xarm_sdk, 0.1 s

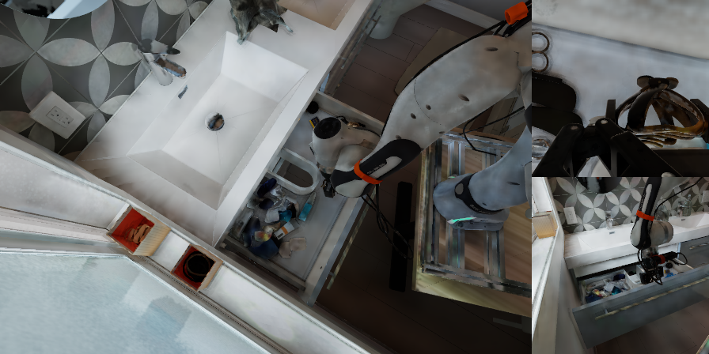R 379 14 -181, -31 9 -95, 10 99 7, 70. Camera 554 326 751, 7 -29 -95, -97 -23 -1
arm.set_servo_cartesian([379.1, 13.6, -180.8, 176.0, -18.4, 175.5])
arm.set_gripper_position(680)

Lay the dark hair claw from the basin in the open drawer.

arm.set_servo_cartesian([374.5, 14.5, -204.5, 176.0, -17.7, 175.1])
arm.set_gripper_position(289)
